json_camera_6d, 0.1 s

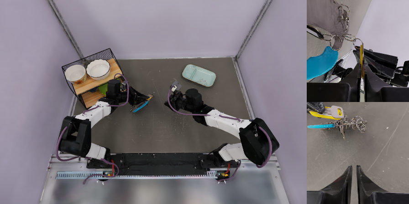R 73 4 933, -75 -28 60, 62 -61 49, 9. L -39 -25 925, 82 -16 54, 22 -79 -57, 4. Camera 960, -3 -49 -87
{"right": {"position": [0.073, 0.004, 0.933], "rotation": [-0.232, -0.739, -0.633, 0.618, -0.614, 0.491], "gripper": 0.009}, "left": {"position": [-0.039, -0.025, 0.925], "rotation": [-0.522, -0.590, 0.616, 0.222, -0.791, -0.570], "gripper": 0.004}}

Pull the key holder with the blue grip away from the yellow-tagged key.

{"right": {"position": [0.070, 0.000, 0.933], "rotation": [-0.320, -0.648, -0.691, 0.571, -0.714, 0.405], "gripper": 0.009}, "left": {"position": [-0.038, -0.025, 0.923], "rotation": [-0.500, -0.604, 0.621, 0.223, -0.782, -0.582], "gripper": 0.000}}
